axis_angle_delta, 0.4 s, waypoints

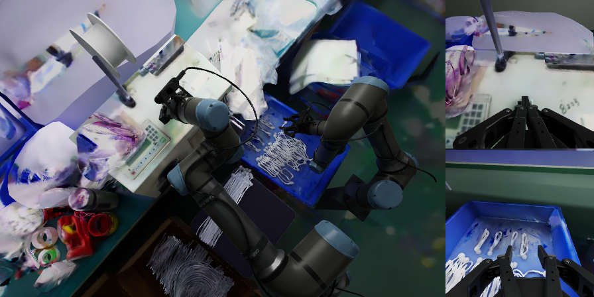R 507 -364 -149, 75 17 -64, 22 -98 0, 53. L 840 53 361, 71 5 -71, 6 -100 0, 0. Camera 477 189 1147, 14 -18 -97, -77 -64 0

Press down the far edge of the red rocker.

right position: 0.0 0.0 0.0; rotation: 0.07 -0.75 0.66 0.1; gripper: 5.2
left position: 0.0 0.1 -0.3; rotation: 0.78 -0.60 -0.20 0.1; gripper: 0.1
